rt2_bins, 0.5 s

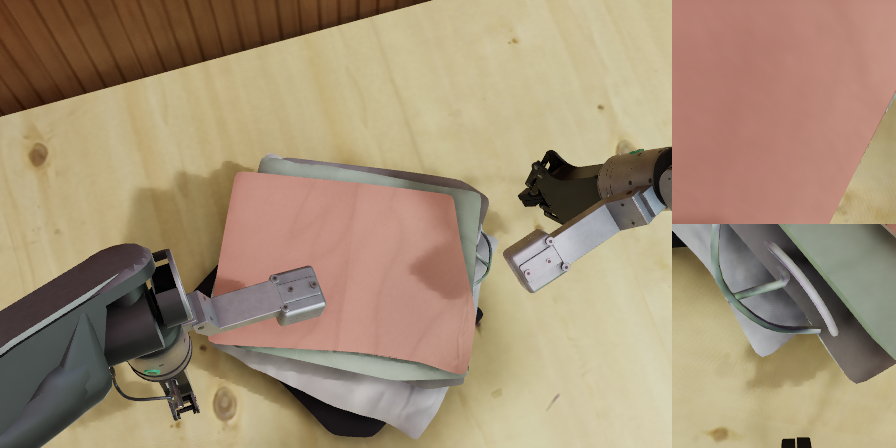R 425 -231 57, 35 33 -88, 85 28 45, 0. L 334 179 48, -9 4 -100, -99 -8 9, 0. Camera 143 71 1060, 30 -9 -95, -28 -96 0

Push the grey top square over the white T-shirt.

0 140 168 123 124 103 149 255 135 127 128 129 128 134 255
